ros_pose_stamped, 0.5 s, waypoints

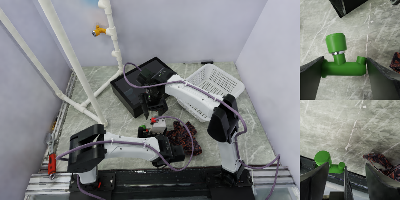R 261 25 150, 11 19 -98, 28 -95 -16, 61. L 180 53 113, 88 21 -42, 12 -96 -24, 71. Camera -141 32 851, 57 0 -82, -2 -100 -2
right_pose: {position: {x: 0.2610, y: 0.0248, z: 0.1496}, orientation: {x: -0.984, y: -0.136, z: -0.068, w: 0.089}}
right_gripper: {position: 0.0609}
left_pose: {position: {x: 0.1801, y: 0.0530, z: 0.1127}, orientation: {x: -0.843, y: 0.015, z: -0.521, w: 0.134}}
left_gripper: {position: 0.0715}

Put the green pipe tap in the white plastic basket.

right_pose: {position: {x: 0.2439, y: 0.0465, z: 0.1481}, orientation: {x: -0.984, y: -0.146, z: -0.044, w: 0.095}}
right_gripper: {position: 0.0604}
left_pose: {position: {x: 0.1760, y: 0.0292, z: 0.1241}, orientation: {x: -0.830, y: 0.008, z: -0.544, w: 0.122}}
left_gripper: {position: 0.0610}
